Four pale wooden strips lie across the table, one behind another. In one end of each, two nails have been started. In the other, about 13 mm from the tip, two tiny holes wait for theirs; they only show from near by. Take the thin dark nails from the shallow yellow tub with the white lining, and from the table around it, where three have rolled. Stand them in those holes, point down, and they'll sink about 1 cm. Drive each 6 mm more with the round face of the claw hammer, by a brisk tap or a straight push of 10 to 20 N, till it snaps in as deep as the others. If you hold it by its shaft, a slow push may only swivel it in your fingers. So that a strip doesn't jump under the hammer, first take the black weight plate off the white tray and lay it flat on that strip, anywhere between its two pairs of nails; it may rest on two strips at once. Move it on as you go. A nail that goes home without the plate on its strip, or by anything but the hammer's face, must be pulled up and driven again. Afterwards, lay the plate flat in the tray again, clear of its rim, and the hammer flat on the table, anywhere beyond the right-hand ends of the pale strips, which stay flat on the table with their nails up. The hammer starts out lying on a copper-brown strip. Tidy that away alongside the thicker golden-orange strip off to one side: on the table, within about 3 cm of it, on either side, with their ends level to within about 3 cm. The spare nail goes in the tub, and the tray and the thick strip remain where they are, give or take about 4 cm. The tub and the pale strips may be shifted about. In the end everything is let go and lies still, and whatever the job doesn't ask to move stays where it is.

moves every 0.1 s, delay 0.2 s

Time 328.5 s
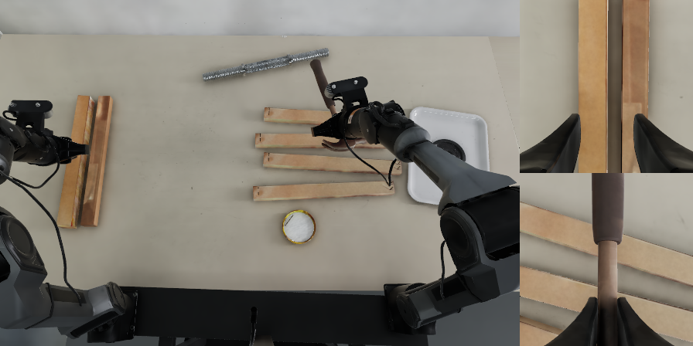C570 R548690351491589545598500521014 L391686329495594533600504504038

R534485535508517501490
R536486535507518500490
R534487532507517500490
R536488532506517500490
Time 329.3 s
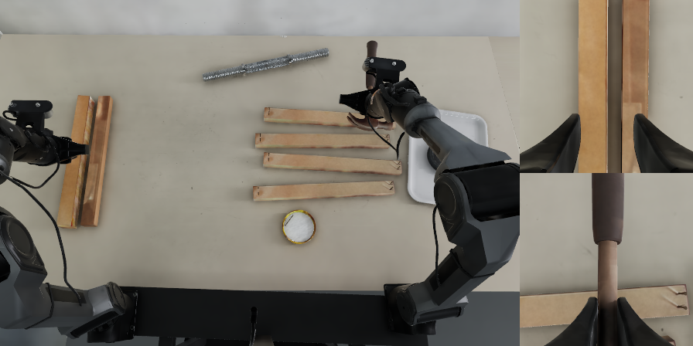C570 R569693366510587547598499481014 L391686329495594533600504504038

R536488530505517499490
R538488530505517499490
R540489530505518498490
R538488528505517498490
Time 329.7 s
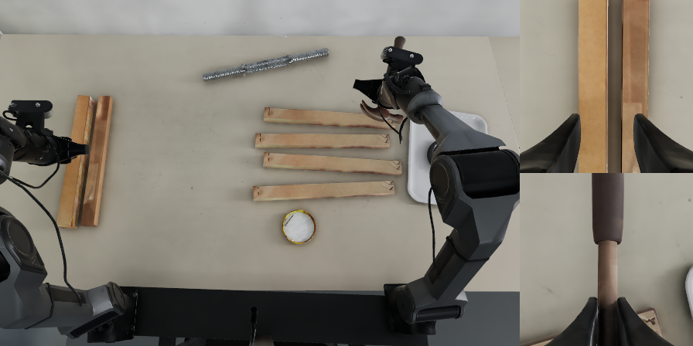C570 R579695373520587545593499462014 L391686329495594533600504504038

R540489529505518498490
R539488528505517498490
R537487527505516498490
R528485520505511498490
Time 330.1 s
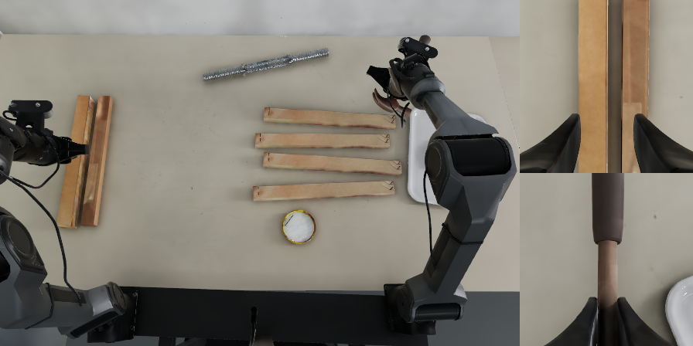C570 R589698381528587540584498445014 L391686329495594533600504504038

R525485518505509497490
R523484517505508497490
R523483517505508497490
R523482515505508497490
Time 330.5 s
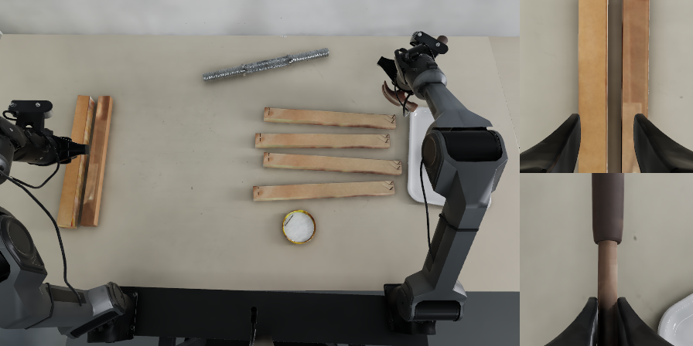C570 R596700385533587536577497436014 L391686329495594533600504504038

R521482514505507497490
R519481513505506497490
R517481512505505497490
R517481512505504497490
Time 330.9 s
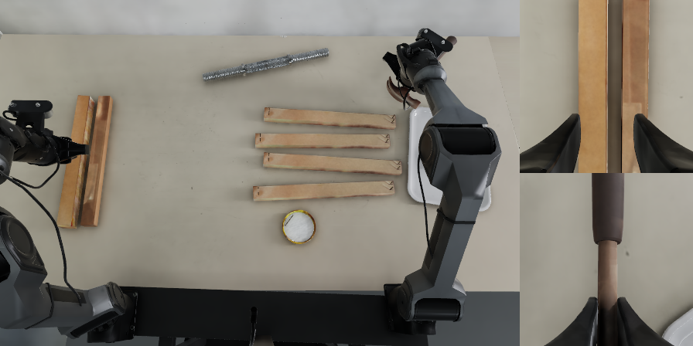C570 R599701387536587534572497430014 L391686329495594533600504504038

R517480512505504497490
R517480511504504497490
R514479509504503497490
R512479507505502497490
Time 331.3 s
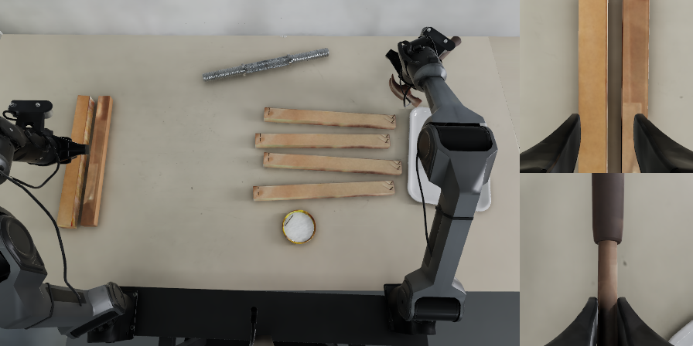C570 R602702389538587532569497428014 L391686329495594533600504504038

R510478506505501498490
R509479506505501498490
R509479506505501497490
R509479507505501497490
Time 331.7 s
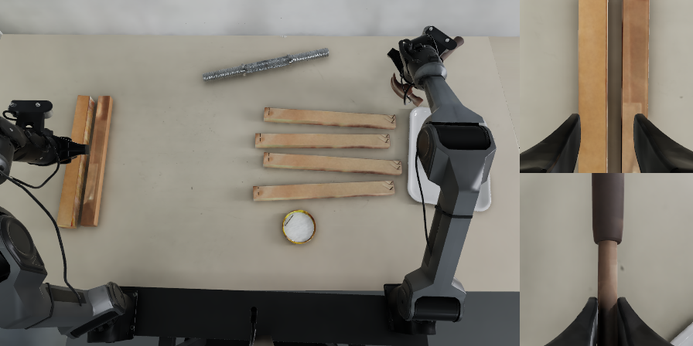C570 R602702389538587532568497427014 L391686329495594533600504504038

R508480506505500498490
R506482506504500498490
R503487504
R501494503
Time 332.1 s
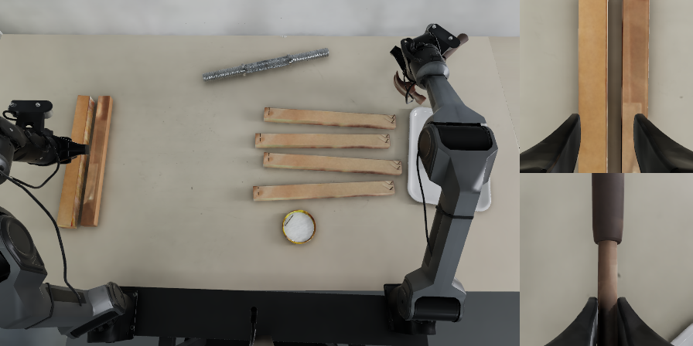C570 R604698390540585534568498426014 L391686329495594533600504504038

hold
R498502500
R498502500
R498502500
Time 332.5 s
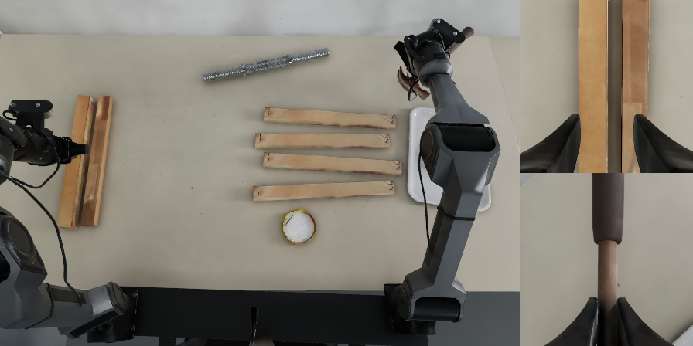C570 R605696391541584535568498427014 L391686329495594533600504504038

R498501500
R498501500
R499502500
hold
R511504508500506500490
R524508516500513500490
R530510517499516500490
R528519508497512502490
R522526501496507503490
R513522498496503503490
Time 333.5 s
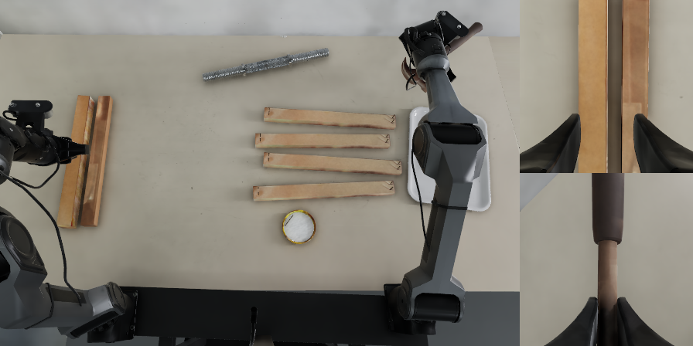C570 R611698398545583532558499419014 L391686329495594533600504504038

R507522497497501503490
R503519497497500502490
R502516498
R502517499498500502490
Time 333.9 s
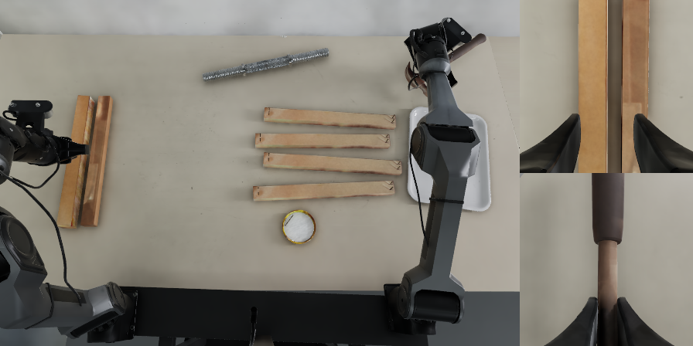C570 R614705397544585528556498417014 L391686329495594533600504504038

R502516499
R503515499
R503511500
R503511500500500502490
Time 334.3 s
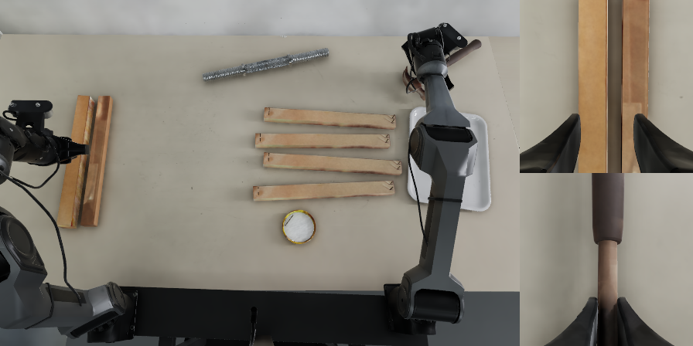C570 R614709397543586526556497417014 L391686329495594533600504504038

R504513498
R504514498
R503512497
R503510497
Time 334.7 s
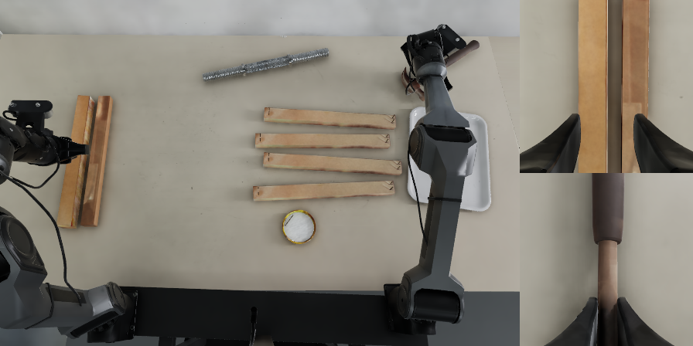C570 R614710398542586528557498418014 L391686329495594533600504504038

R503508497
R503508497
R503508497
R503508497
R503507497
R503507497
R502506496
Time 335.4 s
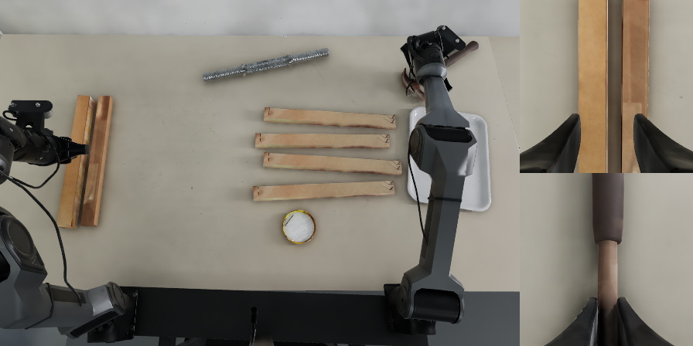C570 R614711398542586528557499418014 L391686329495594533600504504038

R502506496
R502506497
R501505497
R501505497
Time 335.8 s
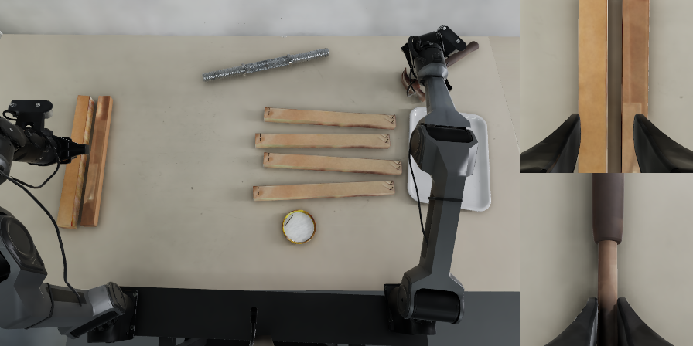C570 R614711398542586528557500418014 L391686329495594533600504504038

R501505497
R501504497
R501504497
R501504497
R501504497
R501502498498500500522
R501500498498500500522
R500498498498500500517
R496494502
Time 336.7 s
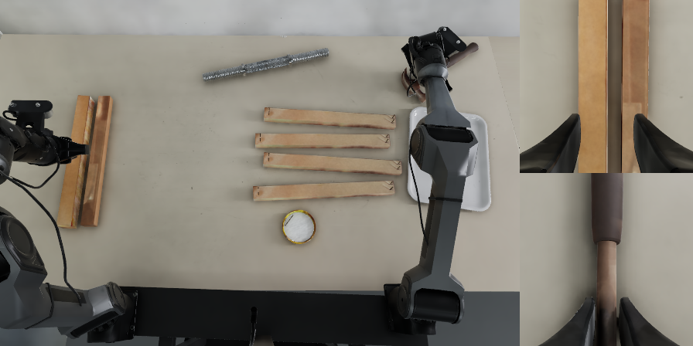C570 R615712397542587527556499417033 L391686329495594533600504504038

R494488503
R494481503
R490468501503498501500
R486457498505498501500
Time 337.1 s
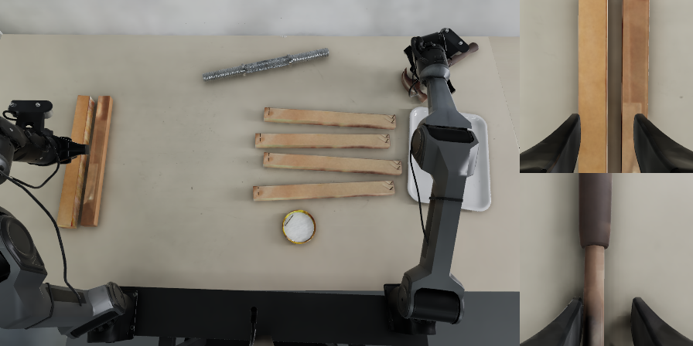C570 R616711396543587525556496417035 L391686329495594533600504504038

R478449487505496501500
R472444479506495501500
R465446472505493501500
R461449469505492502500
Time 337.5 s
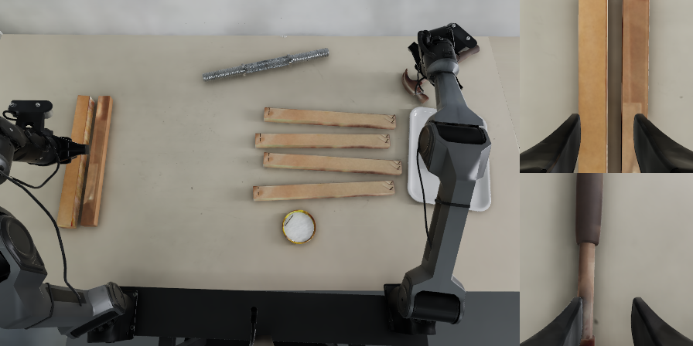C570 R615700390542587525557497418035 L391686329495594533600504504038

R460451467504491502500
R461452466504491502500
R470465479503493502500
R479478493503495501500
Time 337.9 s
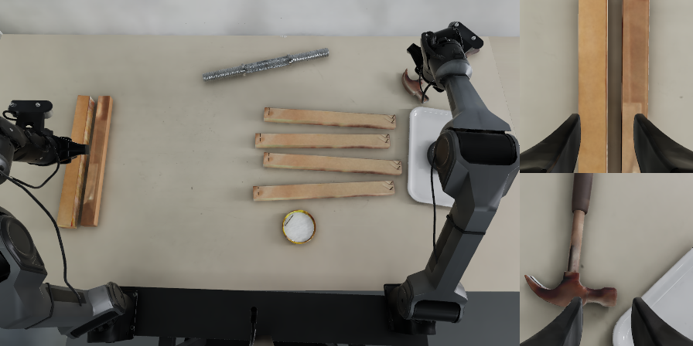C570 R605686377539587529563498422035 L391686329495594533600504504038

R485489502503497501500
R488493503502498502500
R488493504503498502500
R488492505503498501500
